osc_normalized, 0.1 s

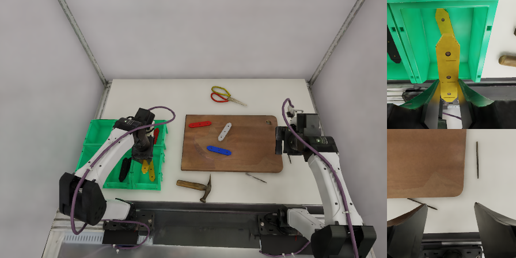R 250 -307 175, 55 -1 -83, -1 -100 0, 70. L 213 243 127, 16 3 -99, -2 -100 -3, 25. Camera -153 13 975, 52 4 -85, 3 -100 -3

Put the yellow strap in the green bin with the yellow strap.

[0.000, 0.000, 0.000, 0.000, 0.000, 0.000, -0.60, -0.002, 0.005, -0.010, 0.000, 0.000, 0.000, 1.00]
